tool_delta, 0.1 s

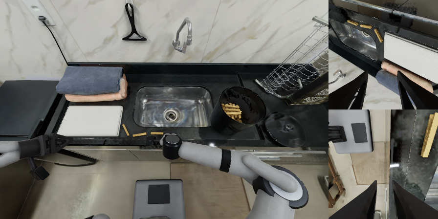R 29 675 156, 0 100 0, 2 0 100, 26. L -389 514 139, 45 78 43, -86 51 -2, 49. Base. Camera 749, 0 87 48, 100 0 0

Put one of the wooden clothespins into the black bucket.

R500500500500500500501 L500500500500500500501 B508506499
